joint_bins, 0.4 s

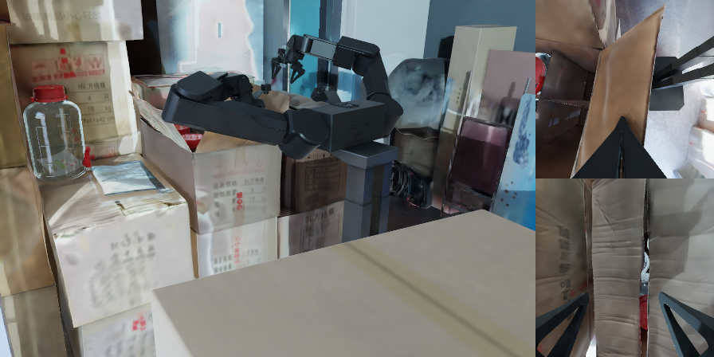R joints 60 144 -77 -70 -119 -44 75, 579 -267 1043, 38 17 -91, -17 -95 -25, 99. L joints 139 -66 -117 127 118 -34 -66, 237 170 967, -1 -48 -88, -100 5 -1, 0. Camera -959 1178 1343, 70 -62 -34, -66 -75 0

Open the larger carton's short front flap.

149 129 115 125 136 124 117 253 117 123 141 138 128 163 128 36
